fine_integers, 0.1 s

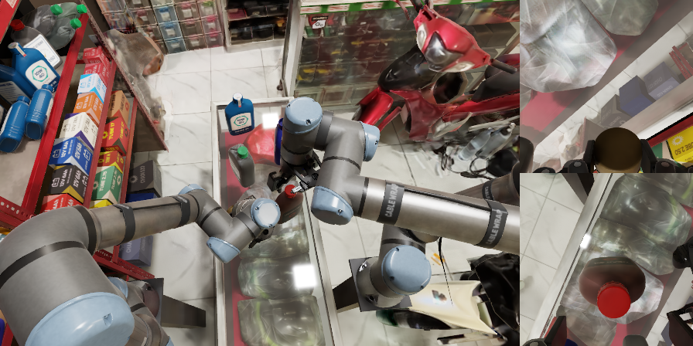R 263 -123 248, 0 0 -100, -42 91 0, 88. L 265 64 57, 37 33 -87, -67 74 0, 43. Camera -113 -11 1025, 47 -3 -88, -9 -100 -2
26279,-12332,24789,6809,-30622,7,8760,26527,6427,5659,-9439,24673,2530,4279

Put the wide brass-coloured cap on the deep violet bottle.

26290,-12320,24806,6820,-30619,7,8757,26524,6383,5703,-9446,24674,2513,322
